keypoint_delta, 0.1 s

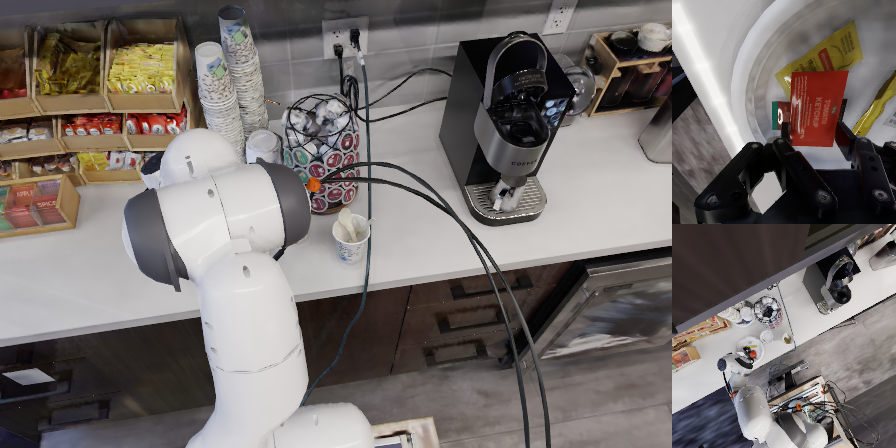R -270 1047 648, 23 97 -3, 4 2 100, 47. Camera 1078, -1 81 58, 100 1 0

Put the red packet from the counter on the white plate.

R499508502505501543503498464
